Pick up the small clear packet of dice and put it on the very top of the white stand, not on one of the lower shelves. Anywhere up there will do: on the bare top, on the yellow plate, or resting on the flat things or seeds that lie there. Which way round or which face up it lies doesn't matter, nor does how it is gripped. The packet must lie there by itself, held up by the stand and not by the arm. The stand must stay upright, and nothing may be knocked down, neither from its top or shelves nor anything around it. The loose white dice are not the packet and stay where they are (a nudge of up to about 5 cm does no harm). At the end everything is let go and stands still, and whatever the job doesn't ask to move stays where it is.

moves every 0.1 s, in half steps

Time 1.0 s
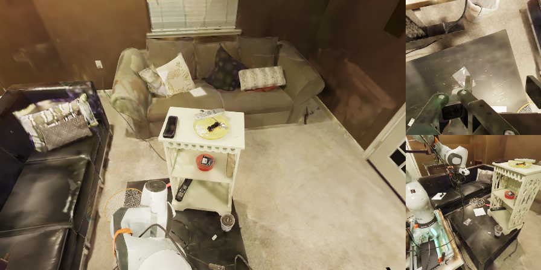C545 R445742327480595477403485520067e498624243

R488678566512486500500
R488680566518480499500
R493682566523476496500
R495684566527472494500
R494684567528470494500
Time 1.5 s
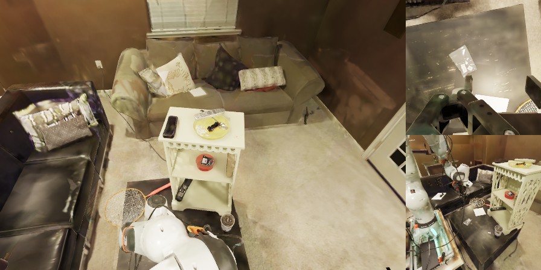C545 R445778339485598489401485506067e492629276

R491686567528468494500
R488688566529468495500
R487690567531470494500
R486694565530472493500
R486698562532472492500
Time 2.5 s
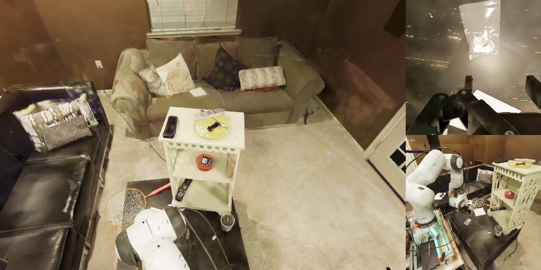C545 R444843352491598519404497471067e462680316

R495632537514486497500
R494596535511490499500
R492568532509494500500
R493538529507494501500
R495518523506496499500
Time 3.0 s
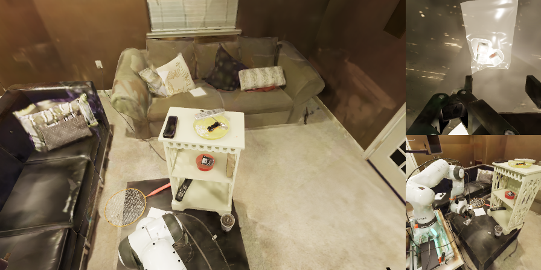C545 R444859354491597522405499468067e458698318

R495506521504496500500
R498500517
R500498516
R501498513
R501498511
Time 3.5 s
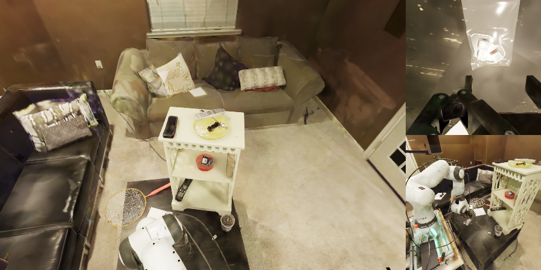C545 R443860356491597523406499467067e458699318

R501500506
hold
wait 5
R499522498
R496544497
R495560496
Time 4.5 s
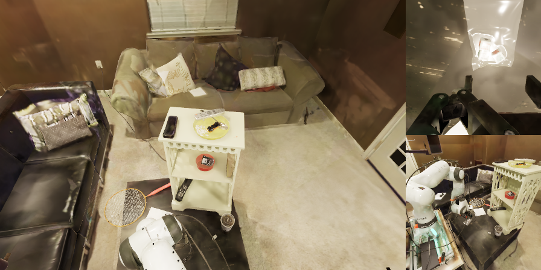C545 R443862356491597524406500465067e458702318

R495566496
R495560498
R495542503
R494534506
R494526506
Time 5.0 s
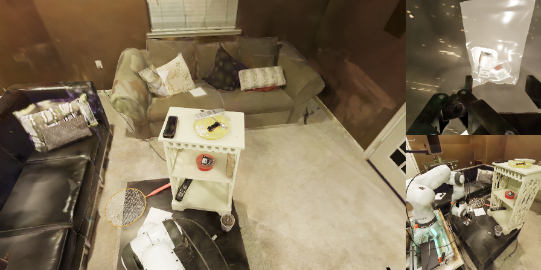C545 R443871355491597523407500464067e457711318

R496524505
R497524504
R498524501
R498524501500506500500
R498522501500506500500
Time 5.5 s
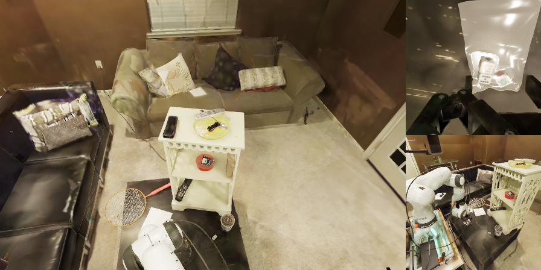C545 R443875356491597524407500464067e458714318

R498516501500506500500
R499510503500506500500
R499506503500508500500
R499502503500508500500
R499500503500508500500
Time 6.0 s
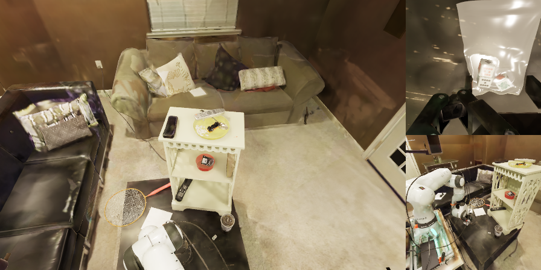C545 R442876356491597524407500464067e458716317

R501500502500506500500
hold
hold
hold
hold
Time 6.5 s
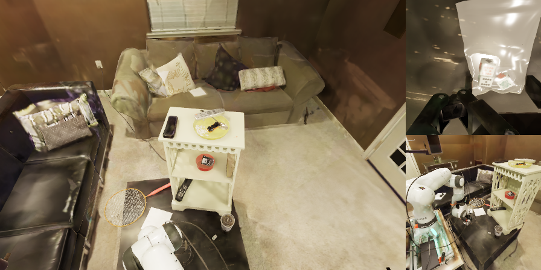C545 R442876356491597525406500466067e457716317

hold
hold
R499502498500500500460
R499502498500500500460
R499500498500500500460
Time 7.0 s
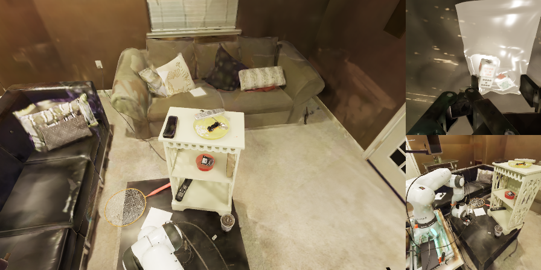C545 R442876356491597525406500466049e457716317

R499500498500500500460
R498500501500500500460
R500500500500500500463
R500500500498500501463
R500500500498500501463
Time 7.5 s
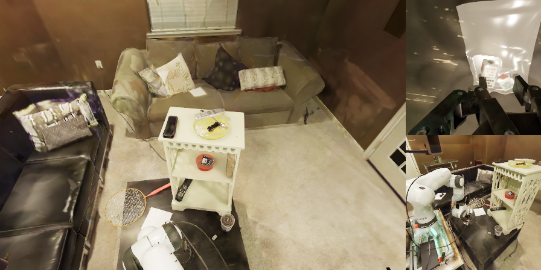C545 R442876356491597525406500466037e457716317

hold
hold
hold
hold
hold
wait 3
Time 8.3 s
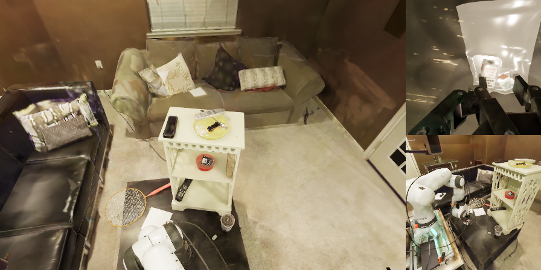C545 R442876356491597524405499467037e458716317

hold
hold
R499470498
R499438498
R501390497
R502348495
